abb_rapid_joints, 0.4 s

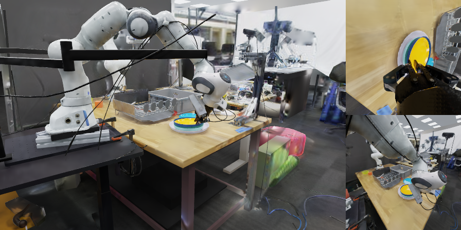R joints -40 54 18 -93 23 126 -40, 599 -145 69, 2 60 -80, 7 80 60, 17. Camera -220 -1120 476, 53 80 -28, 83 -56 0
MoveAbsJ [-39.8,54.2,18.0,-92.5,23.4,126.1,-39.8], vmax, fine, tool0;
g_MoveTo 16.6;

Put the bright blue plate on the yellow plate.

MoveAbsJ [-40.1,53.7,18.0,-92.9,23.4,126.0,-39.9], vmax, fine, tool0;
g_MoveTo 17.1;
